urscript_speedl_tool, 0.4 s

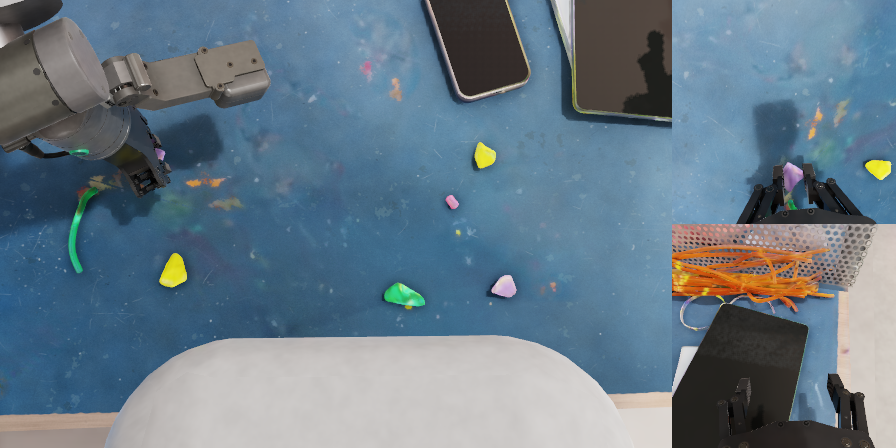R 342 746 342, -21 57 80, 97 1 24, 72. L -199 813 189, 8 100 4, 38 0 -93, 19. Camera 858, -4 99 15, 100 4 0

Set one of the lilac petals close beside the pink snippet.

speedl(in_tool([0.000, 0.000, 0.000, 0.00, 0.00, 0.00]), a=5) # right
rq_move(0) # right
speedl(in_tool([0.000, 0.001, -0.002, 0.00, 0.00, 0.00]), a=5) # left
rq_move(210) # left
